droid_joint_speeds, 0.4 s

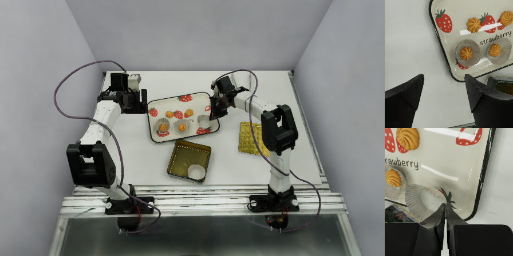R joints 24 121 92 -35 -15 18, 408 -58 60, 27 42 -87, 23 -90 -36, 1. L joints -1 89 76 -42 8 -1, 379 274 170, 56 -16 -81, -9 -99 14, 62. Camera -169 45 952, 50 -1 -86, -1 -100 0

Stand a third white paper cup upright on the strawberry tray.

[0.00, 0.04, -0.05, 0.09, -0.01, 0.00, 1.00, 0.00, 0.00, 0.00, 0.00, 0.00, 0.00, 0.25]
